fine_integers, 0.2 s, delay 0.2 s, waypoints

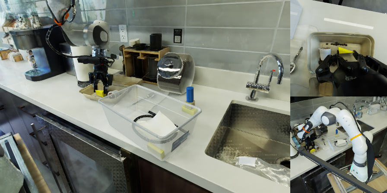R 494 341 32, -28 -12 -95, -34 94 -2, 60. Camera 81 -439 419, 61 65 -45, 71 -70 -6
49439,34083,3170,4861,-27981,1006,6019

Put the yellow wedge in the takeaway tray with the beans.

49920,34949,2632,4556,-28247,719,2050
